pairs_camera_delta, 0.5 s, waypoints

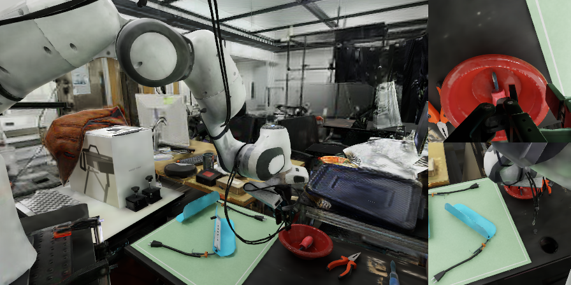R 234 276 772, 18 93 31, -50 -18 85, 38. Camera 552, -2 -97 -23

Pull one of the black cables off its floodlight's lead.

position x=-88 y=-21 z=-17 rotation rx=+0.5 ry=+11.8 rz=+5.8 grip=-1
